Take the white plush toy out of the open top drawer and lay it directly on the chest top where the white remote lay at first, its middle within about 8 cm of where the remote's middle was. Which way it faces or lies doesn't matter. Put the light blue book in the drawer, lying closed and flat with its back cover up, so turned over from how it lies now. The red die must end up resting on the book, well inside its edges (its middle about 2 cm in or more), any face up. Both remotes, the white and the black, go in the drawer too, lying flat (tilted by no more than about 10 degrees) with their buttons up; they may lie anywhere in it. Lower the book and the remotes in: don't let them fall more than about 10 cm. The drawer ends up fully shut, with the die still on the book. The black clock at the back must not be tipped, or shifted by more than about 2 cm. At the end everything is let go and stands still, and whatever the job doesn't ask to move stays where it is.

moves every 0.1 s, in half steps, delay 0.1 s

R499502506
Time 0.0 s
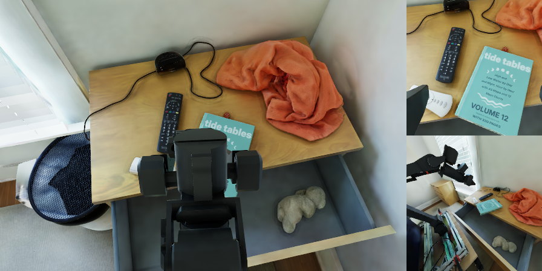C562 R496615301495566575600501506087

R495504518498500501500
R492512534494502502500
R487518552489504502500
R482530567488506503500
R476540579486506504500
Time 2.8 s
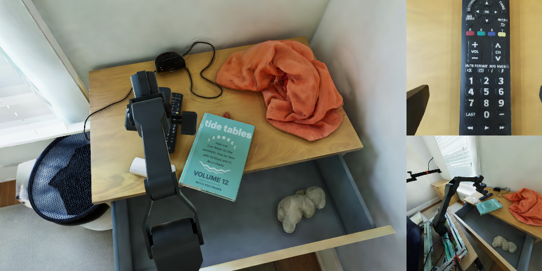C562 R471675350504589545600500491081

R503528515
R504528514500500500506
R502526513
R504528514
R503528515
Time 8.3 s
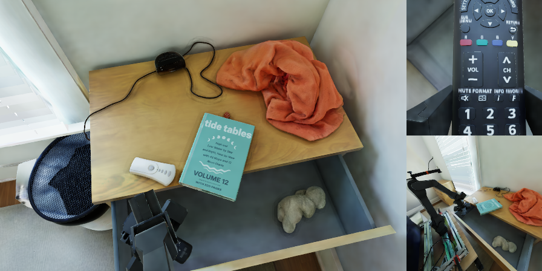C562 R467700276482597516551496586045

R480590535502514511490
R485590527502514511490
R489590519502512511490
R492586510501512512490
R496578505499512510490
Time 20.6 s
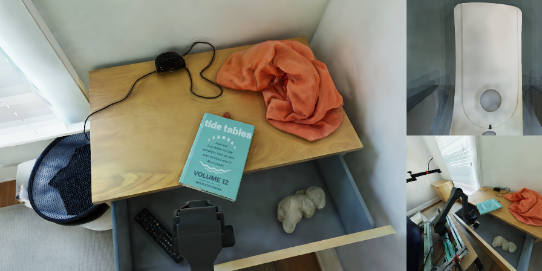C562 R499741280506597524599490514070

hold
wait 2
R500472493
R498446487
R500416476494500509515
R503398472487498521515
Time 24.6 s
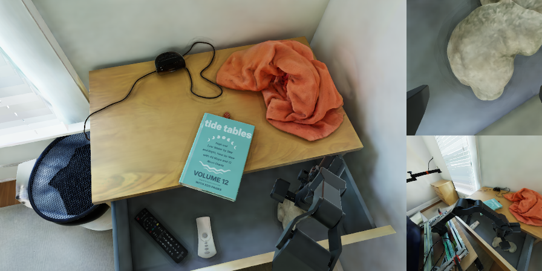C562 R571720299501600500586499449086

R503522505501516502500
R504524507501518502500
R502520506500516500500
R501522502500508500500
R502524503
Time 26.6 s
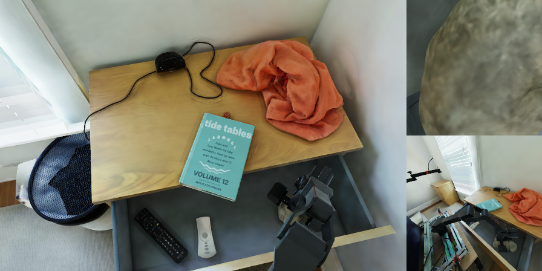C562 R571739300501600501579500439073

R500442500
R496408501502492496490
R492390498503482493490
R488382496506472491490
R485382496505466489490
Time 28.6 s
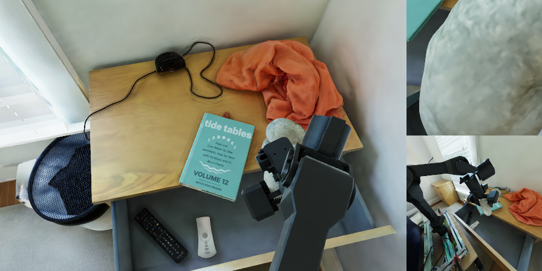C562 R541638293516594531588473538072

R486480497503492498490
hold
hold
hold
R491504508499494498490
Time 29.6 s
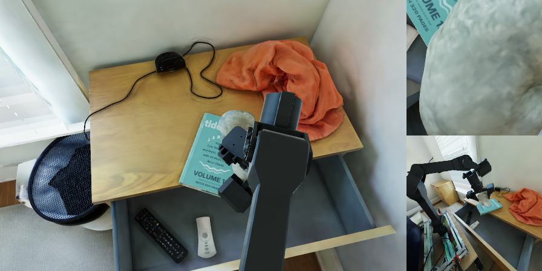C562 R521645306505597525558477578072

R337604569473404492490
R330610549473406492490
R338608527476410492490
R359596508479422495490
R390576497485440496490
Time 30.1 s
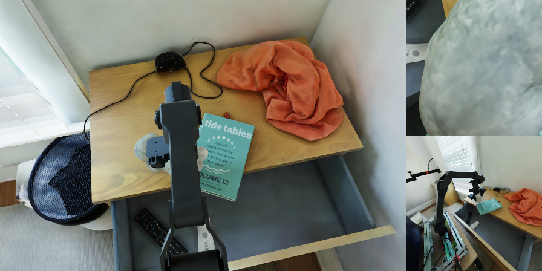C562 R481672316500600502482498598072

R432546495491464497490
R473518496497486499490
hold
hold
hold
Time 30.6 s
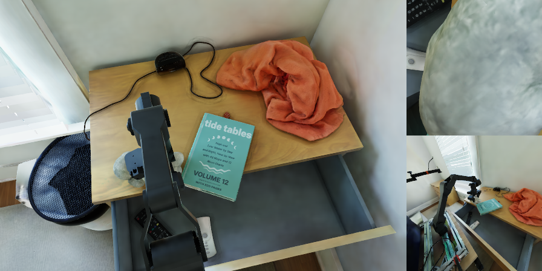C562 R474678315501600499468502595072

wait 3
R498512501
R498522501
R500516500500500500515
R500506500499500498515
R500500500500500500515
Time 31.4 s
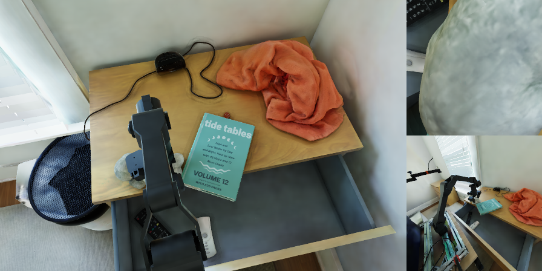C562 R473680316500600499467501594087

hold
hold
hold
R507486503506500498500
R511476502512498499500
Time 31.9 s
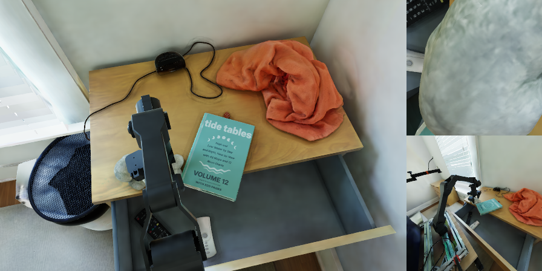C562 R473679315500600499467501594086

R514476503525496498500
R517484503537496497500
R517484503541496497500
R517482503539494498500
R521480503538494496500
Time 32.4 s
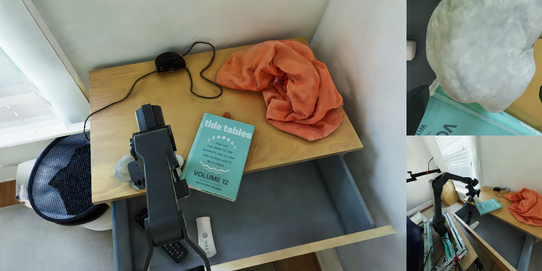C562 R477675316502597525464477591086

R524480503538494496500
R526478502538496496500
R526476502538494496500
R527474504541494497500
R530472502541494497500
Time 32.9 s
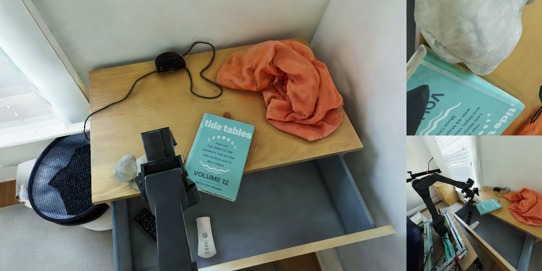C562 R482669317502583556459450576086

R532470500540496495500
R534470501538496496500
R537468502538494496500
R539466500538494496500
R539464500540494495500
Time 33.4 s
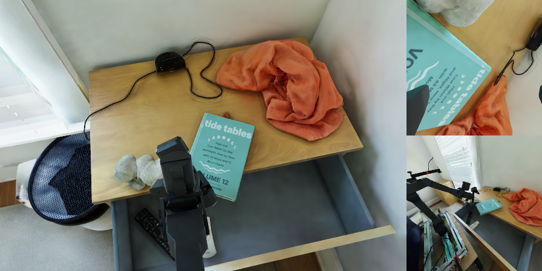C562 R492660318501556583453427550086

R540464499541494497500
R543464500539494498500
R545460499538494496500
R548458499538494496500
R549460498540494495500
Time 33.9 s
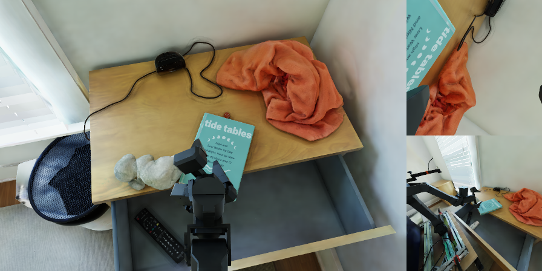C562 R502651318498528596450417523086

R552460499538494496500
R552456499540494495500
R554454498538494496500
R555452496538494496500
R532472498522496497500
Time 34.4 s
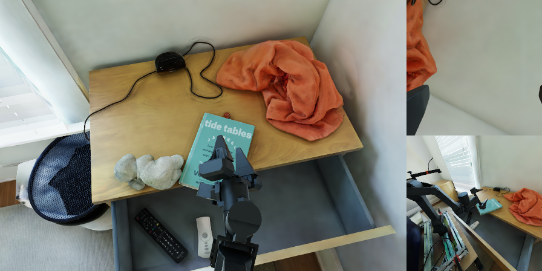C562 R515640319493494600446416491086

R512492499507498500500
hold
hold
hold
R509524499494502506500
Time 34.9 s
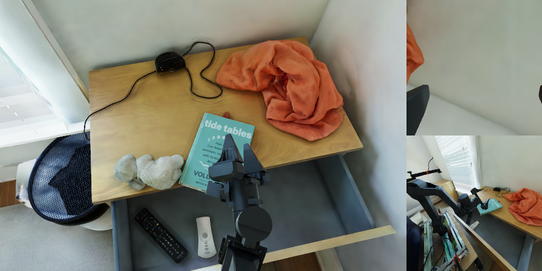C562 R518638319492487599447417485086

R529578497478506524500
R550644485459512547500
R560686467449520563500
R556692448448524569500
R542664441456524561500
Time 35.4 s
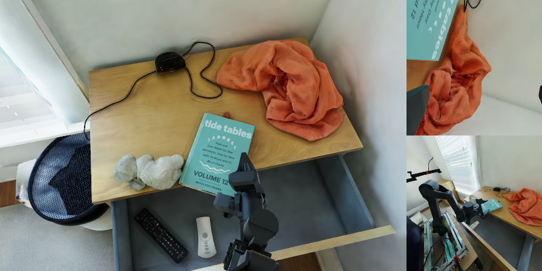C562 R529672313504519598484403519086

R525606454473518542500
R507544481488508518500
R501508497
hold
hold
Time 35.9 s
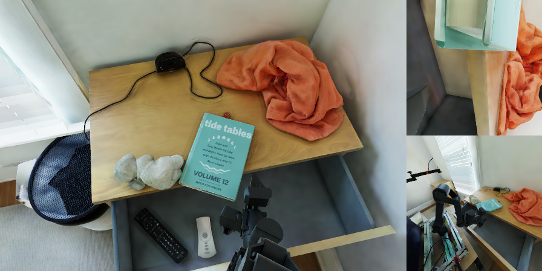C562 R532685307507532594503405532086

hold
R488500503
R477500506501498502500
R470502506
R470502506498496501500
R471502507
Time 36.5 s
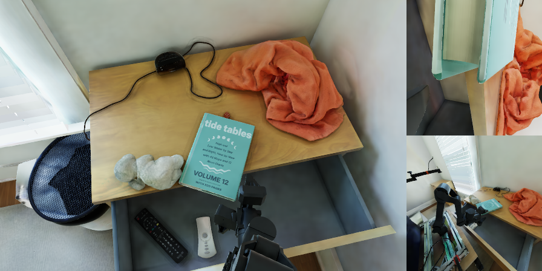C562 R527685308505532595503405532086

R471502507
R470500506500498500500
R474500505
R474502505501498502500
R473502506
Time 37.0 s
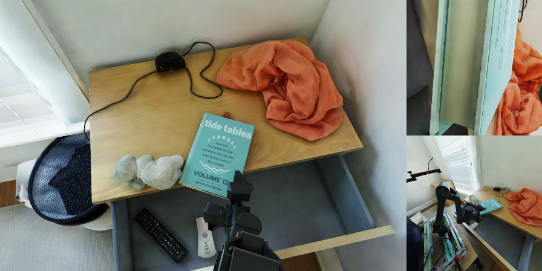C562 R520685310503532595502405532086

R470500508500496500500
R471502507
R471502507
R471500507500498500500
R471500507
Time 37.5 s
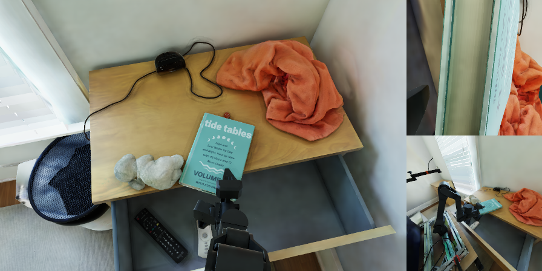C562 R512685312501532595501405532086

R476500507501498502500
R486490504
R496482501
R500478500500500500460
R501476502498500501460
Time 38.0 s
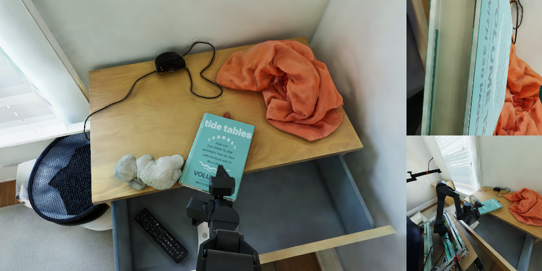C562 R509682313500531595501405531071

R499474503498500501460
R501470504500500500460
R500466507502500499470
R499464510500500500476
R500460507497500499479
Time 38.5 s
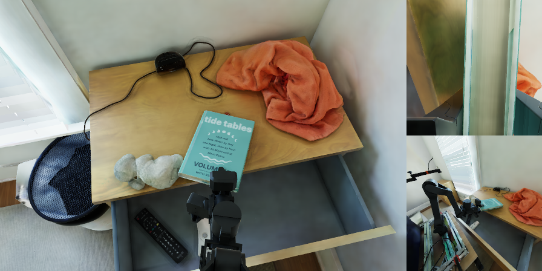C562 R510675314501532595501405532022

R499450510500498500479
R498440508502498499480
R499434506
R499456503
R499478503
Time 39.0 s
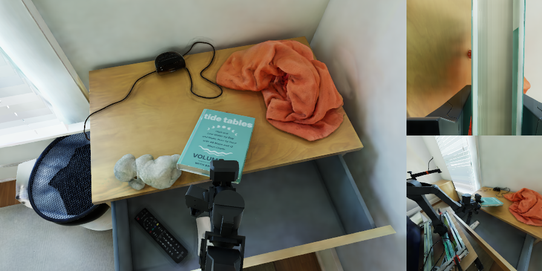C562 R510664315500534594501406534020

R501494502
R499494503
R499494503
R499494503
R501496502
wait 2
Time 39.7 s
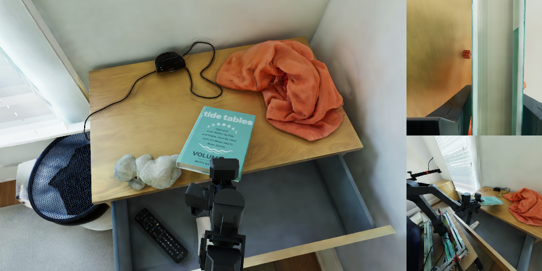C562 R510662315500533594501406533020

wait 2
R507478493498502501490
R514458488498504501490
R520456484491514504490
R523464480480522506490
R529466475474526508490
R532466472474526508490
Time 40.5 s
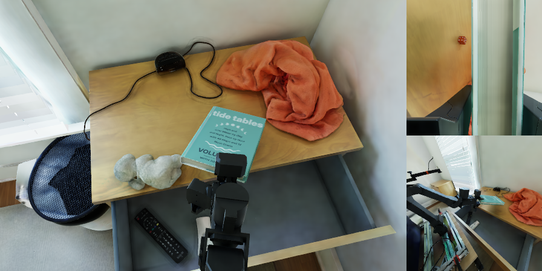C562 R514654312509541591507409541020

R537460465476526507490
R541456460474526508490
R548452456474526508490
R550450452474526508490
R555446449476526507490
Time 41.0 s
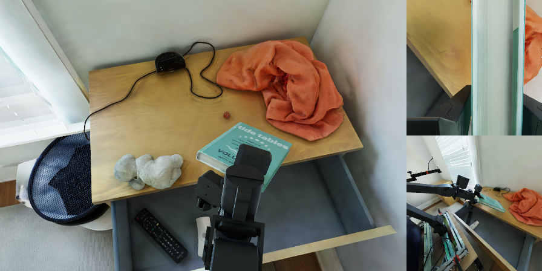C562 R525641302525563574525422558020

R559440444476526507490
R537466465499544534490
R512488489523564559490
R500504500534576571490
R500502500535574570490
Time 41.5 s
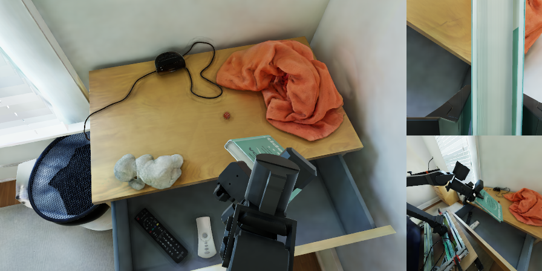C562 R532633295531571564571438534020

R502502499535574570490
R500502500534576571490
R499502498534576571490
R500502500534576571490
R502502499534574571490
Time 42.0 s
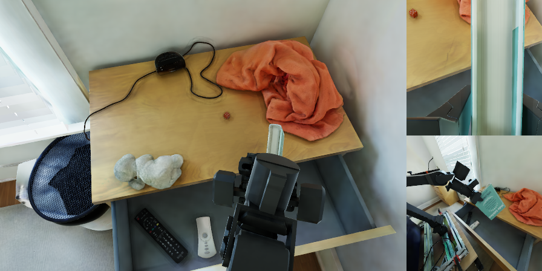C562 R532633295532571563594485470020

R500500500534574569490
R500500500521544542490
R500500500506516513490
hold
hold
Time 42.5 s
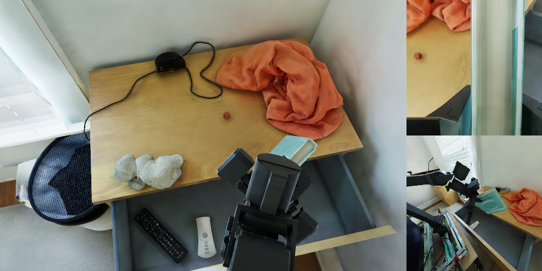C562 R532633295532571563573524436019

hold
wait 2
R514522500498508504490
R552574499493530507490
R593636488489556512490
R613676460485574513490
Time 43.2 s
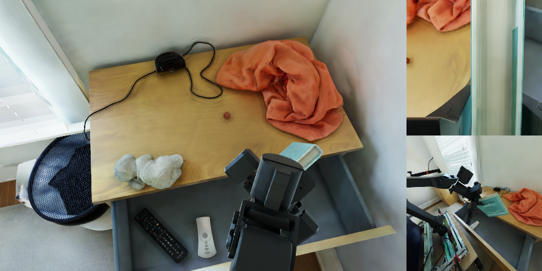C562 R538642295538574556563524426019

R609680432486580512490
R584652420488570508490
R550598438493546504490
R517540472497518499490
R502506496
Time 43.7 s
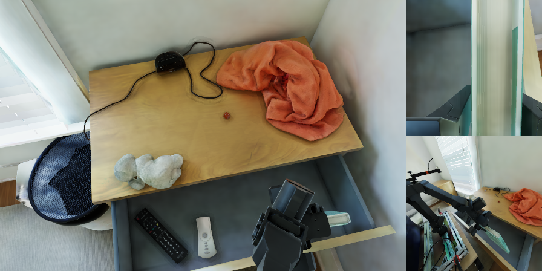C562 R558677280554581523514518403019

hold
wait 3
R501502502
R503506512506504501490
R506514523510506501490
R510520537517510501490
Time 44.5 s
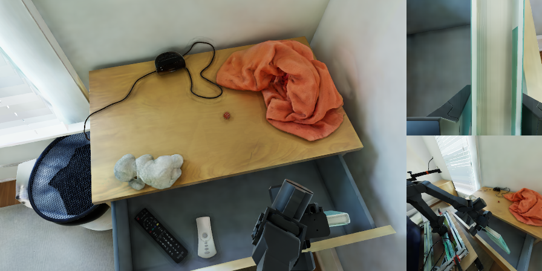C562 R559678282555580524513520403019

R513526544522512500490
R514530553524514500490
R512536557527516501490
R510542561533516502490
R509546559536516503490
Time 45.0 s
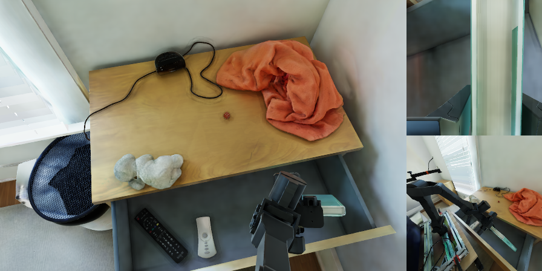C562 R562686294558574533502539408019

R507550558537516504490
R504550555536516507490
R497552550537516509490
R496550544539516508490
R494550538536514507490
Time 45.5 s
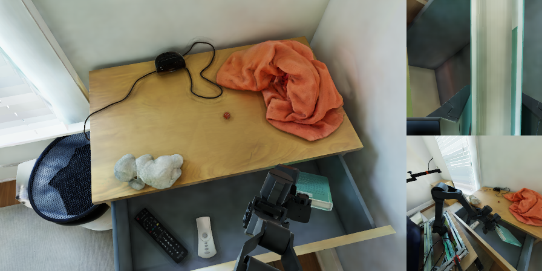C562 R563699307561565546487565425019

R491546533534512508490
R490540524533510509490
R488536518530510509490
R489532512524508508490
R491526508521506505490
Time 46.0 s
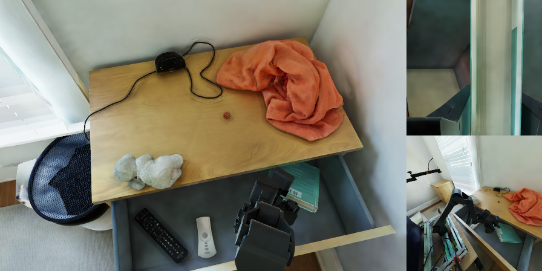C562 R560710314562554557474583450019

R493516507515504504490
R495510503509502503490
R498504501
hold
hold
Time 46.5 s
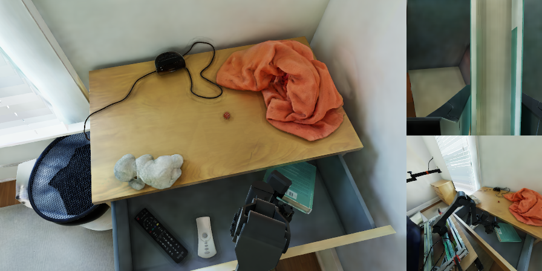C562 R559713315562551559471586457019

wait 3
R499512498
R499524498498500501490
R499530496
R500518500
R500508500
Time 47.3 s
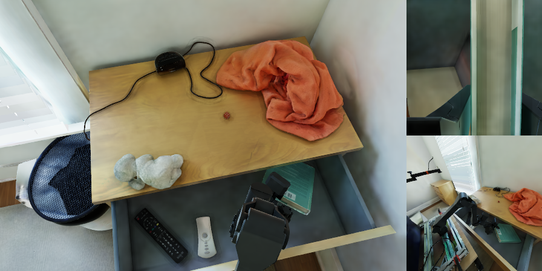C562 R559716315562551559472586457019

R499504498
R494516492493500507540
R492526488489502512540
R490534485487502516540
R491530487488502515540
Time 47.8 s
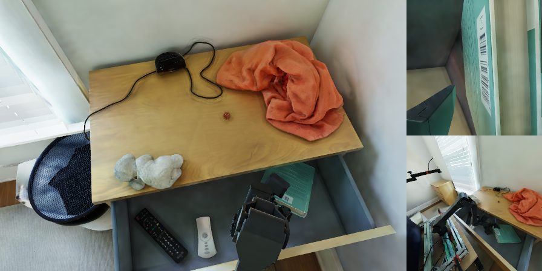C562 R558720313560558556466581452065

R493520490492500510521
R493522490492502510511
R493526490492502513500
R490530485488502515500
R490532485487502516500
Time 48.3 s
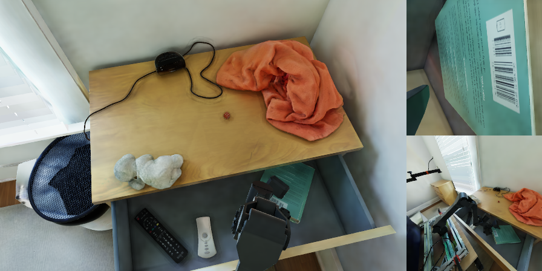C562 R556726310554568551457573447086

R492522488491502511500
R492520491493502512500
R492526488490502514500
R491530487488502515500
R490532485488502515500
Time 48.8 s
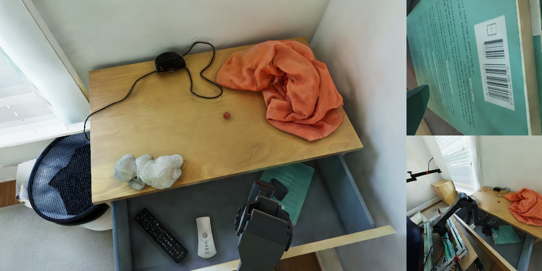C562 R554731308547576544450565443086

R492522488492500510500
R493484490496500505500
R494454487
R498446489496488498500
R503452491492478496500
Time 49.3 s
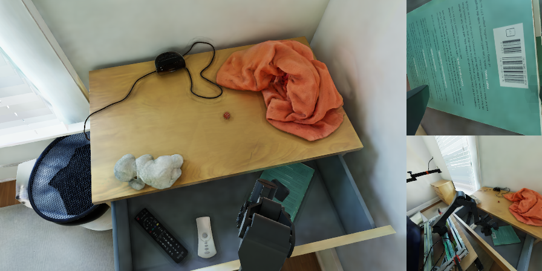C562 R553727306543580542446560441086

R508456494490468492460
R508458494490466492460
R514456496490466492469
R514454500488466493490
R516450502488464493507
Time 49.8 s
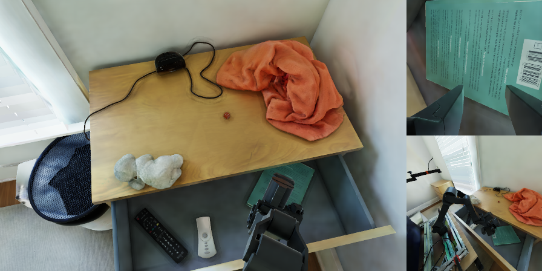C562 R556715306536580547468558425037

R519446504490464492500
R522444504490464492500
R525442505490466492500
R526438507490466492500
R529434507490464492500
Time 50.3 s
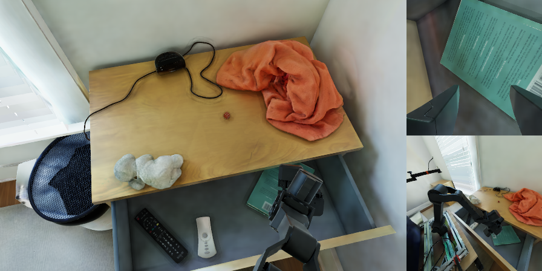C562 R562700308527582550497553415039

R533432509490464492500
R536430510490466492500
R539424512490466492500
R539422512490464492500
R524454508495478496500
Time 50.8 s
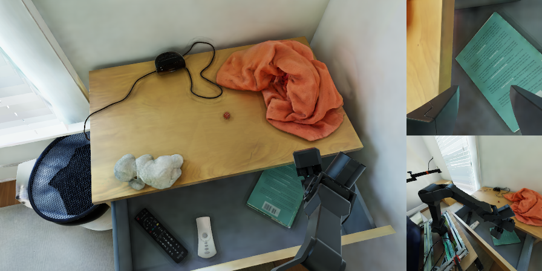C562 R571681312517584551526546415039

R506490501497494499500
R495510496
R498506497
R498506497
R499504498
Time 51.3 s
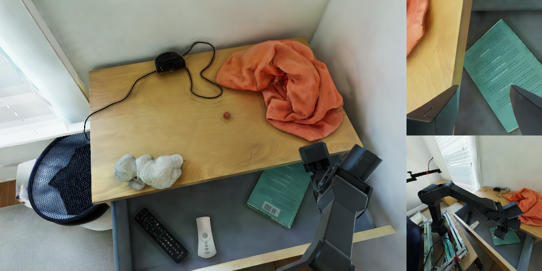C562 R573677313515585551532544416039

R496506498
R499504498
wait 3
R492500513498492497500
R469498547497476488500
R433496591493452476500
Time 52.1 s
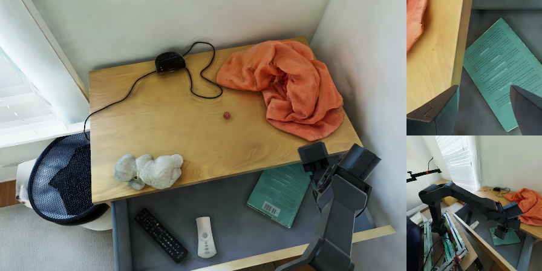C562 R571678316514585550539542418039

R395494623493434464500
R363492640494422456500
R337494638496418455500
R326494624497420456500
R329494600499428460500
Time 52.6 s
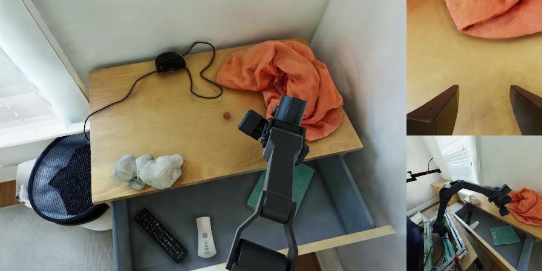C562 R541677345509584554588519455039

R355496571499444467500
R409498540500466478500
R465500516500488493500
R497500502
R504498499
